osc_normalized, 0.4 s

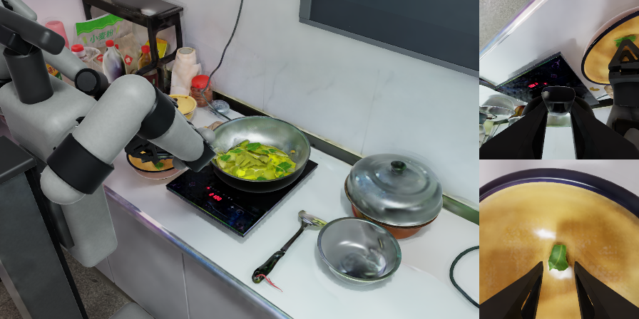R 369 170 39, -19 29 -94, 98 4 -19, 40. L 257 48 189, 40 -25 -88, 54 84 0, 28. Camera -310 -725 949, 59 49 -64, 64 -77 1

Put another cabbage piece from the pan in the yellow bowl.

[0.030, -0.041, 0.219, -0.001, -0.003, 0.015, 0.08, 0.000, 0.000, 0.000, 0.000, 0.000, 0.000, 1.00]
